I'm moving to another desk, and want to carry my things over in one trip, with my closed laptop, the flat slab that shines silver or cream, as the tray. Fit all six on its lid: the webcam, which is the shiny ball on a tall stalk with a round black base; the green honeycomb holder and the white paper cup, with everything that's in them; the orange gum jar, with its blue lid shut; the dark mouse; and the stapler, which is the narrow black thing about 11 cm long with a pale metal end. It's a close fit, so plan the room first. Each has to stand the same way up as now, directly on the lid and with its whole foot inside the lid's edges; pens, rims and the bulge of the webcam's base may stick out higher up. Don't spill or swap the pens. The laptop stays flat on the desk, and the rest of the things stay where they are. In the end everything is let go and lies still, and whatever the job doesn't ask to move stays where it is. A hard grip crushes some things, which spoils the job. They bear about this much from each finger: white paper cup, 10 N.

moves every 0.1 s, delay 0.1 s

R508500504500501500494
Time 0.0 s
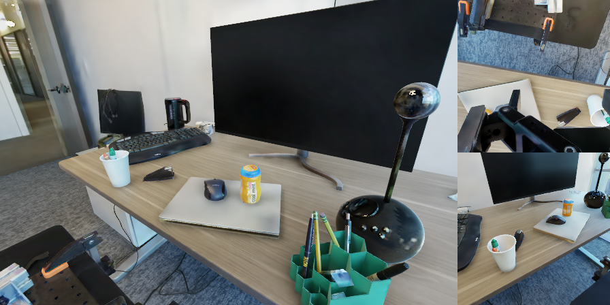C522 R412499326511599512410505544089e368435204

R516500509499501501494
R530501516
R541501521498503501500
R547502523498502501500
R549503525497502501500
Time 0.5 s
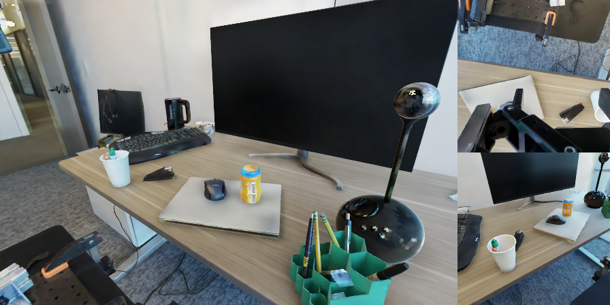C522 R420500331510599512412504546083e370430210

R550504526497502501500
R550504526497502501500
R539503520
R539505520497501500500
R541506521497501500500
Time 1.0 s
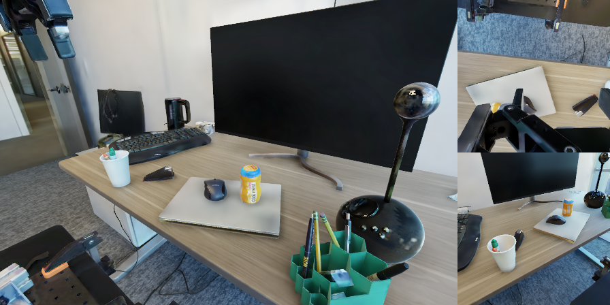C522 R434502339508599509413502550083e377422225

R546508523
R538506518
R539510518498501500500
R540512519498501500500
R544514521498501500500
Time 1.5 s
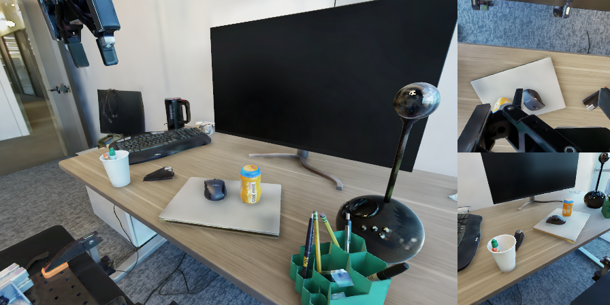C522 R446505346507599507415502552083e384418237

R536512517
R537516517498501500500
R538520518498501500500
R541523519498501500500
R534519515
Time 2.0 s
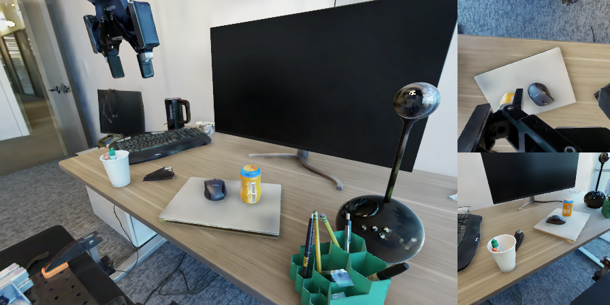C522 R458511352506600506416502554083e393416248

R534522516498500500500
R535524516498500500500
R538527518498501500500
R532522514
R533525515
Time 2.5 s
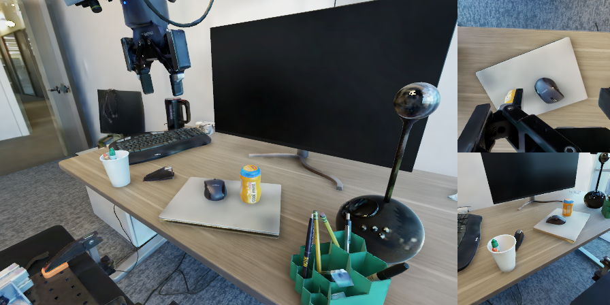C522 R468520358504600504417501556083e403417259

R534526515498500500500
R537529516
R531523513
R533526514499500499500
R534527515499501499500
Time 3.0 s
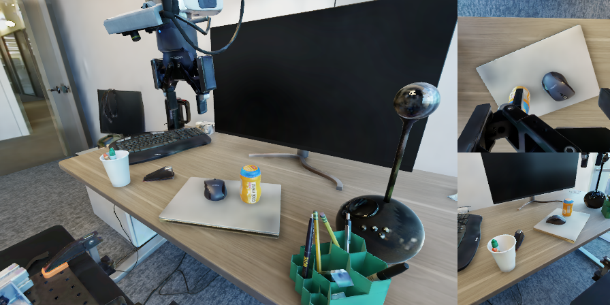C522 R477529363503600503418501558083e412420269

R537530516498501500500
R530524512
R532526514
R533528515499500499500
R536531516499501499500
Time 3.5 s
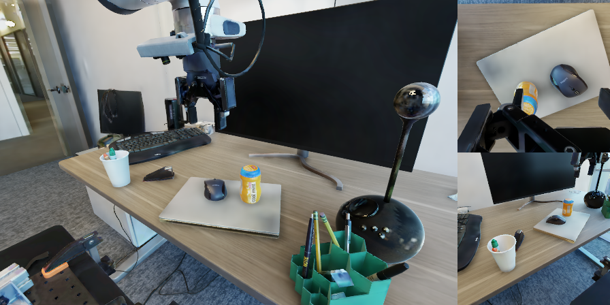C522 R486539368502600502420500560083e421426277

R530525512
R532527513
R533529514498500500500
R536532516
R530526512
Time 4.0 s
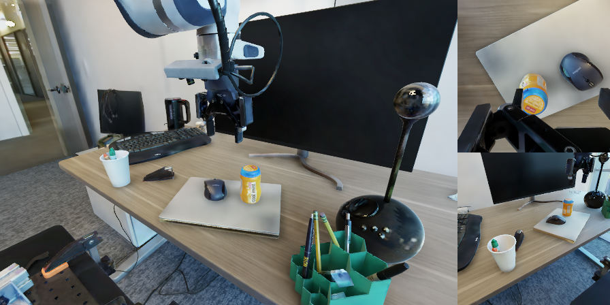C522 R496549373501600502421500562083e429433285

R529526511498500500500
R527523510
R525520509
R523518508498500500500
R520516505
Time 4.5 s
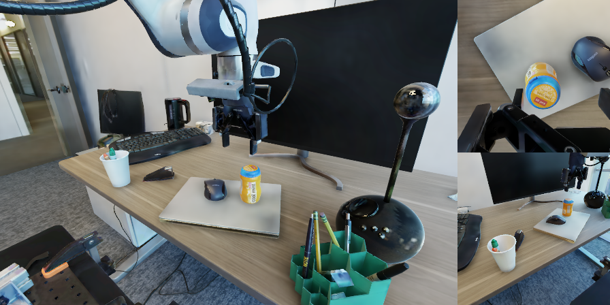C522 R504557378500600501422499563083e435441292

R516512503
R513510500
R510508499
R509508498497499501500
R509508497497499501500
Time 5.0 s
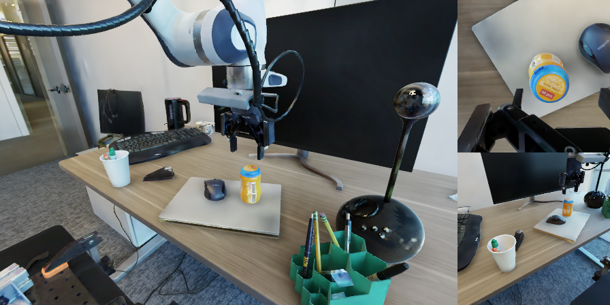C522 R508561381501600502423499563083e438446295

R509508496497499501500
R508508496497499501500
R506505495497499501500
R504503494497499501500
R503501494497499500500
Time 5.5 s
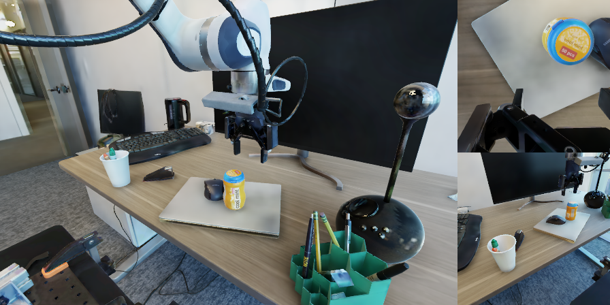C522 R510564382500600501423499564083e440449296

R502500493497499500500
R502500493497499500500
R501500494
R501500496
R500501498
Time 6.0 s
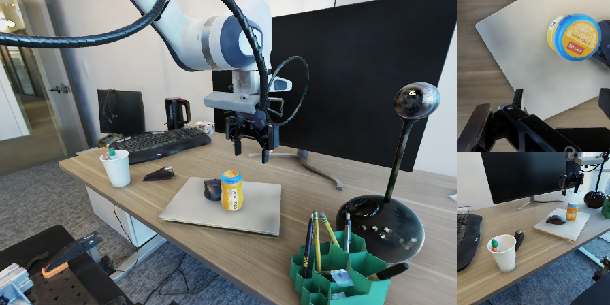C522 R510564380500600499423500563083e440449296

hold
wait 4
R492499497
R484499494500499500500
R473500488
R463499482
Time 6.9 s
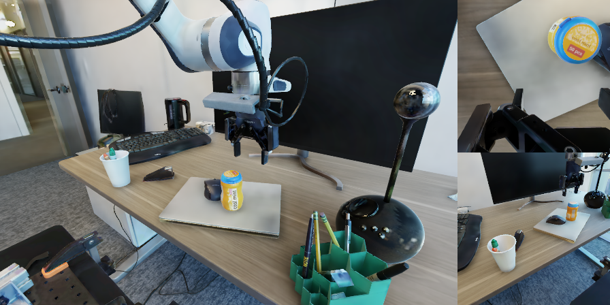C522 R508565380499600498422501562083e439448296

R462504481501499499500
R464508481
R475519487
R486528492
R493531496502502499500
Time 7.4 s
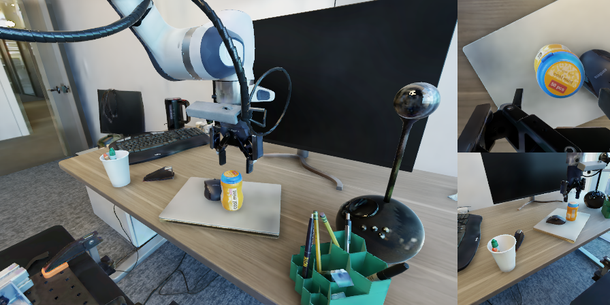C522 R499571376499600497420501560083e437446295

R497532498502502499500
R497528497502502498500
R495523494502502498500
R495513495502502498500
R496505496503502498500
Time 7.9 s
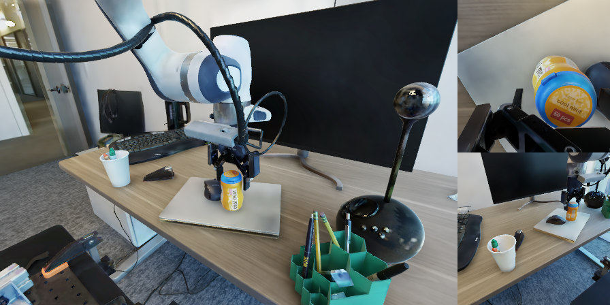C522 R497581374498600497420501560083e439449297

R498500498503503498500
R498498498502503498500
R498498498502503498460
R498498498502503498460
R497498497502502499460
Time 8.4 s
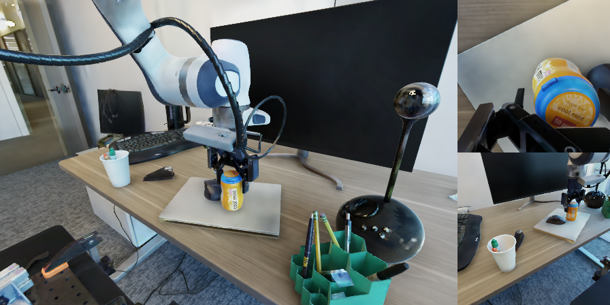C522 R498582375499600498421501561070e439449297

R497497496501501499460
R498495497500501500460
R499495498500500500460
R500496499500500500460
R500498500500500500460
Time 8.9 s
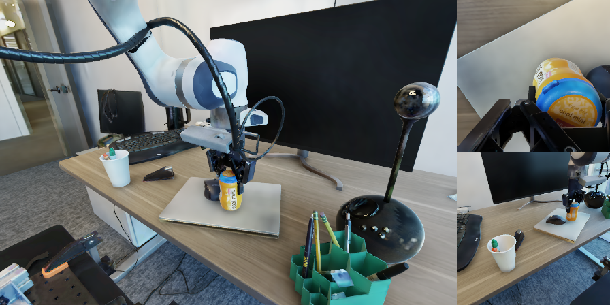C522 R497581374500600499421501562058e438448296

hold
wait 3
R499494498
R497486496
R496471495
R495459494
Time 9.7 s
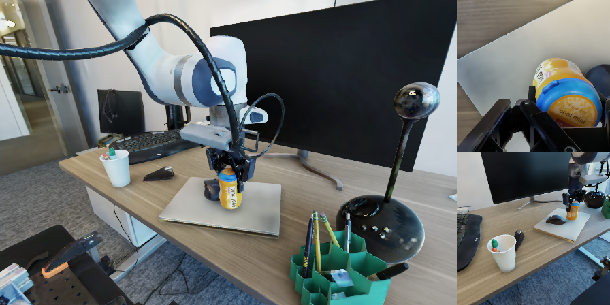C522 R497578374501600500421501562058e437446295

R497457497
R499460500
R498474501
R497488501
R497497501
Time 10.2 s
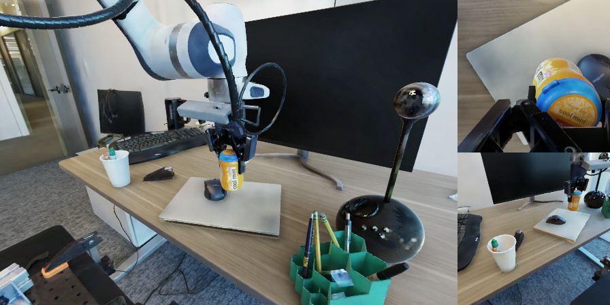C522 R498566374502600500421502562058e434440292

R496501501
R496501501
R497501501
R498501502
R499500503
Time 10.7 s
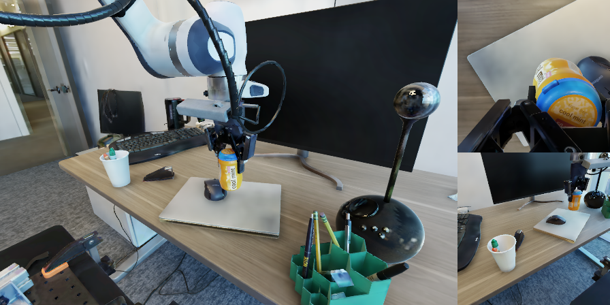C522 R497566373501600499421502562058e434440291

R500500504
R501500504
R502500503
R502501502
R501502502
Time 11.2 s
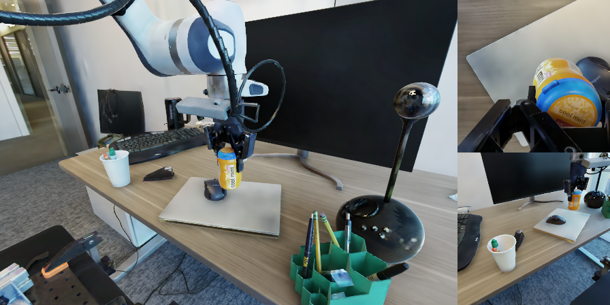C522 R497565373501600499421501562058e434440292

R500502502
R499502501
hold
hold
hold
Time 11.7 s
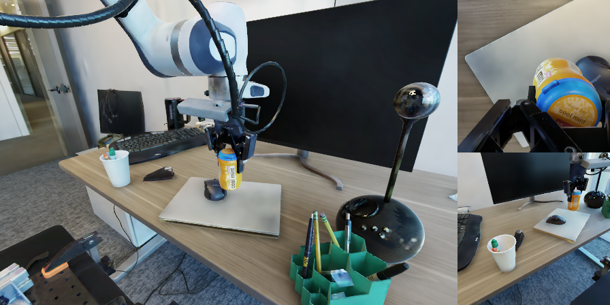C522 R497566374500600499422501562058e434441292

hold
R493499497
R486500494
R473501487
R461501481500501500490
R462499480
R467506483501502498490
R475512486502503497490
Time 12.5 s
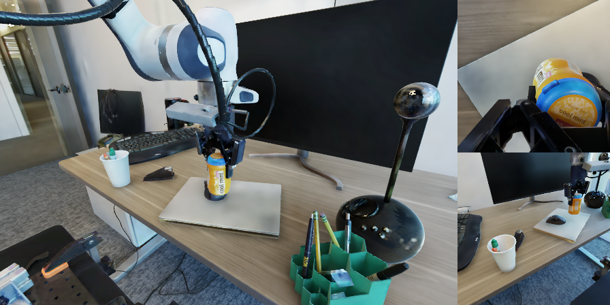C522 R488569371498600498421500561058e432439291

R481517489502503497490
R487519492501502497490
R493517495501502497490
R497515499501502497490
R500513500501502497490
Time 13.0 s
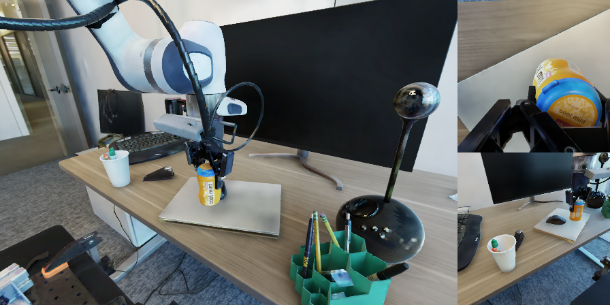C522 R483575369497600498421499562058e431438291

R499511499501502497490
R498510497501502497490
R498509496501502497490
R497509495501501497490
R497508494501501497490
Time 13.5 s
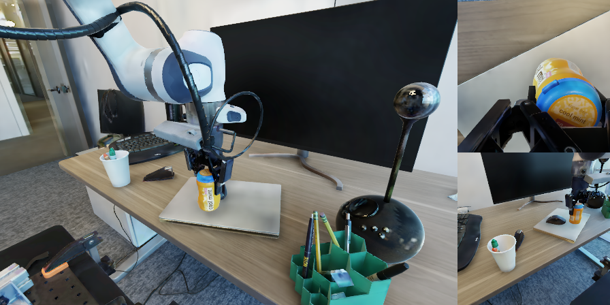C522 R483578368497600498422499562058e432440292

R498505495501501497490
R499503496501501497490
R500501497501501497490
R500501497501501497490
R500501497501501497490
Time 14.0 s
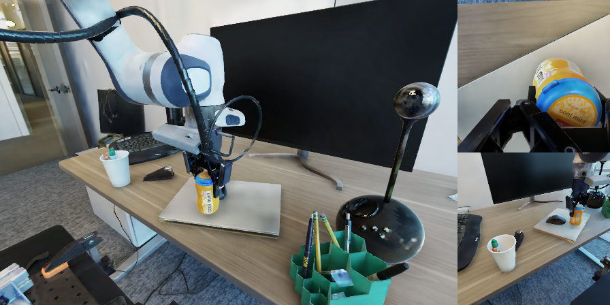C522 R482579368497600499422499562058e432440292

R499501496500501497490
R499499497
R499498498
R500496498
R501496498
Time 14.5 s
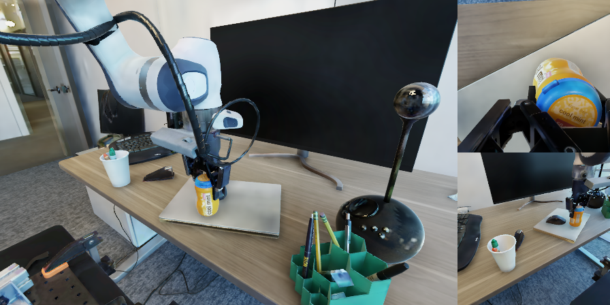C522 R482581368499600499422500563058e432440293

R501496498
R501497498
hold
hold
hold
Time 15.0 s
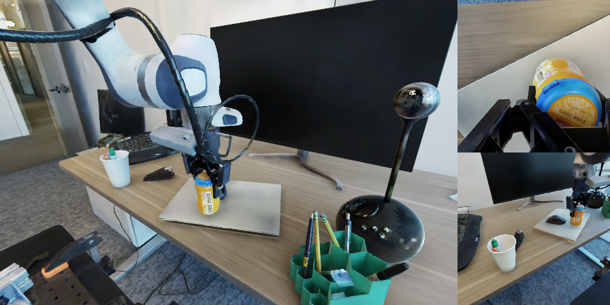C522 R482579367500600499422501563058e431439292

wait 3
R500504500
R500507500
R500507500
R501507501500500500515
R501506502500500500515
R502506502501500500515
R502505502501500500508
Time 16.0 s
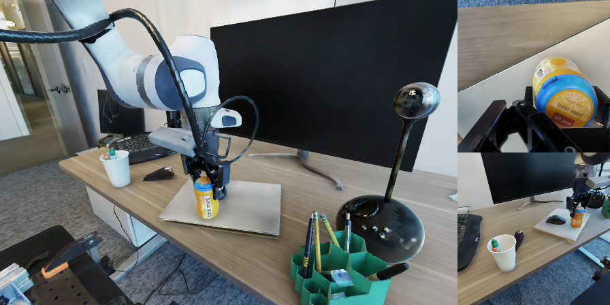C522 R482580366500600499422501563072e431439292

R502505502
R502505502
R502505502
R501505502
R501503502
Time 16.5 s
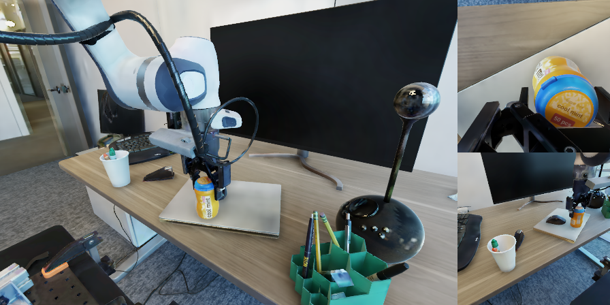C522 R482581367500600499422501563072e431439293

R501501502
R501499501
R501499502
R501499502
R500499502
R500499502
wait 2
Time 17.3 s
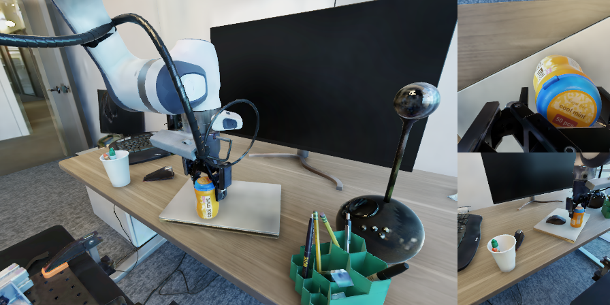C522 R482581367501600499422501563072e432440293

R497491498
R495482495
R493463496499501501500
R490444497
R483445507499506501500
R476453519499510501500
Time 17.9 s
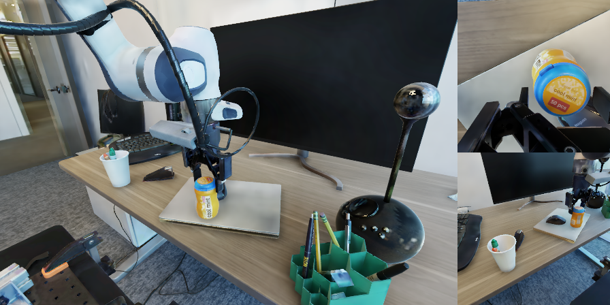C522 R482571369501600500422501563072e429437291

R470466528499514502500
R474480523498511502500
R472488525498512502490
R471491526498514502490
R468492531498516502493
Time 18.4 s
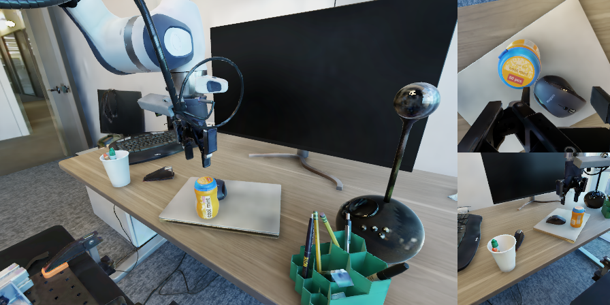C522 R475563378502600501430501572066e424434290

R475495524498513502500
R475497526498513502500
R474498528498514502500
R471498533498516502500
R476499526498513502500
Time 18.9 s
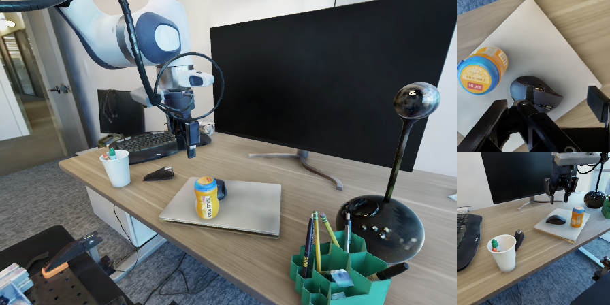C522 R465560390501600501444500583062e421436294

R475502527498513502500
R475505528498514502500
R472508532498516502500
R470514535498517501500
R470520536498517501500
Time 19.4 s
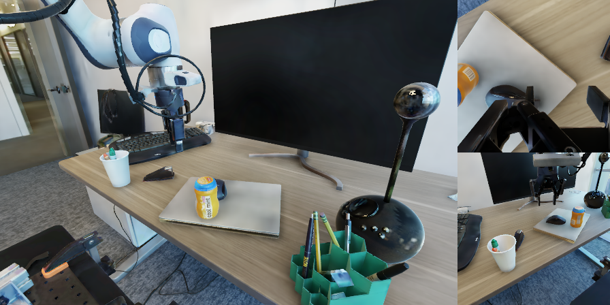C522 R455561401501600501458499591062e419440301

R471524535497516501500
R480519525497512501500
R482521524497512501500
R481523525498512501500
R478526528498514501500
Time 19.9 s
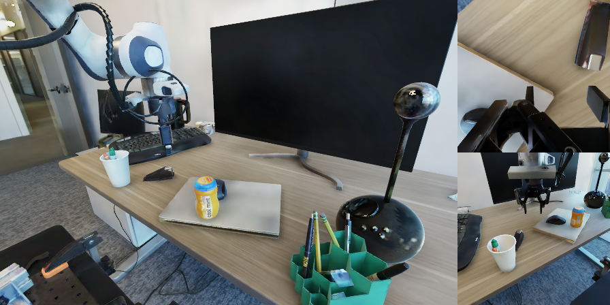C522 R447569412500600501472499596062e416448309

R481521522498511501500
R482521521497510501500
R484520519497509501500
R485518518497509501500
R486517516498508501500
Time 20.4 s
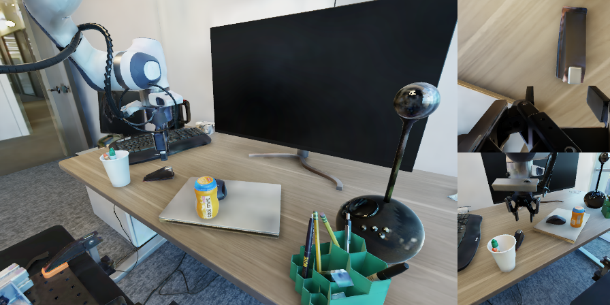C522 R441576420500600501482499598062e415456315

R487515513498507500500
R489511509498506500500
R490509507497505500500
R491508505497505500500
R491507504497505501500
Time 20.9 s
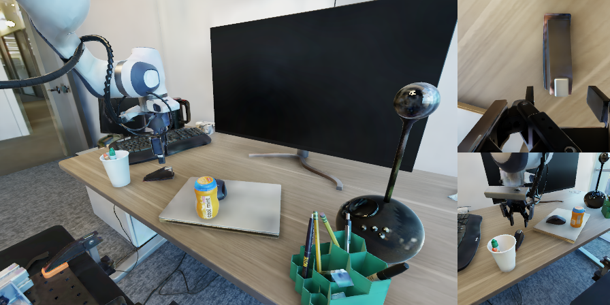C522 R438580425500600501488499599062e414461319

R491508503498505501500
R491508503498504501500
R491507502498504500500
R492505501498503500500
R493503500497503500500
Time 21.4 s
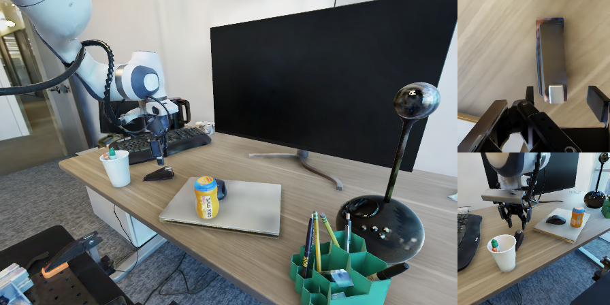C522 R436583426499600501491499600062e413463320

R495502499498502500500
R496501498497502500500
R496501497497502500500
R495501497497502500500
R495501498
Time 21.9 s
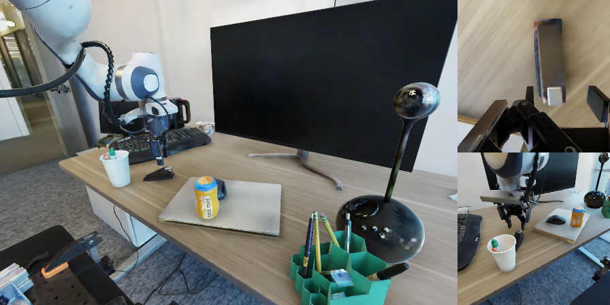C522 R436583426500600500492500600062e412464321

R496501498
R499501499
hold
hold
hold
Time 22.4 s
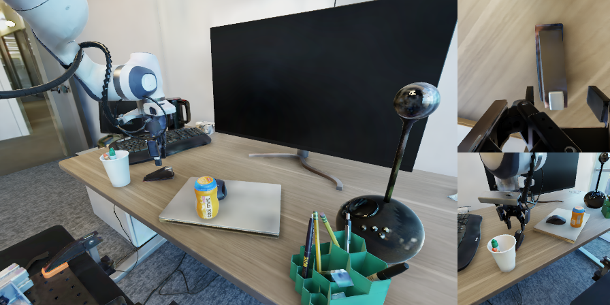C522 R435583426500600499493501600062e411465321

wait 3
R499506501501497501500
R498511503501495501500
R498522505501494501500
R498531508501493501500
R499532508501494500500
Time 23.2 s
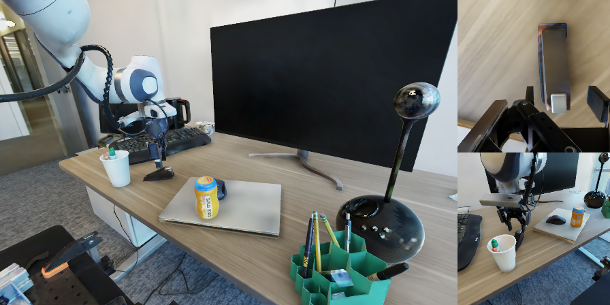C522 R434587425500600497490503599062e411467322

R500531509502495500500
R500524505503497500500
R499518501503497500500
R499510501503497500500
R499504501503497500500
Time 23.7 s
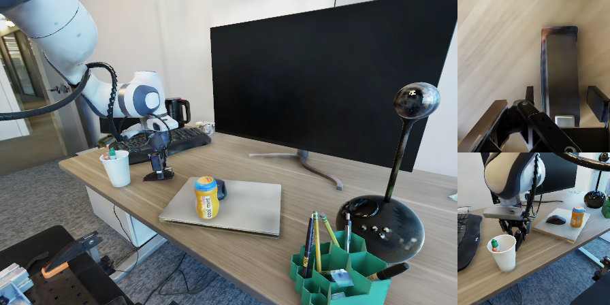C522 R434596425500600496488504599062e411473324

R499501502503497500500
R499500502503497500500
R499500502503498500460
R499500502503498500460
R499500500502498500460
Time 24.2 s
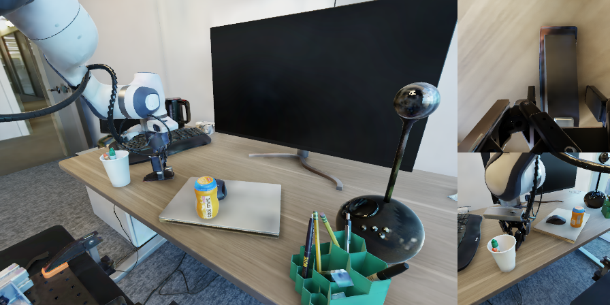C522 R434597426500600498488502599054e411474325

R500500498501498500460
R500502497501499500460
R499504495500499500468
R499504495500500500469
R499504495500500500469
